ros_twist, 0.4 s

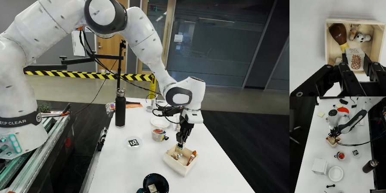R 683 12 131, 1 -3 -100, 79 62 -1, 30. Camera 348 -519 615, 19 90 -38, 98 -16 10

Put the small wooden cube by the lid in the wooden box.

twist: {linear: {x: 0.011, y: -0.004, z: -0.133}, angular: {x: 0.00, y: 0.03, z: 0.00}}
gripper: {position: 0.000}
